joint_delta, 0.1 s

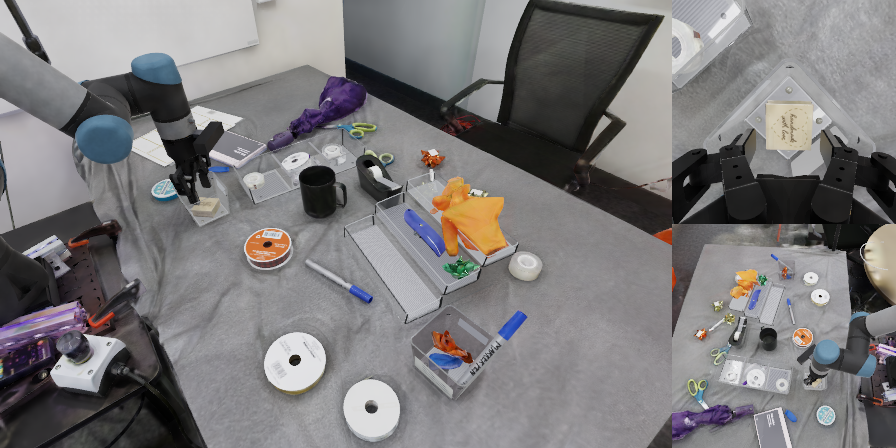R joints -191 -81 137 -145 -90 33, 406 56 68, 0 1 -100, -70 -71 0, 56. Camera 273 -730 604, 40 62 -68, 81 -58 -6

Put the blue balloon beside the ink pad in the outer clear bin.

R498459487553500499498
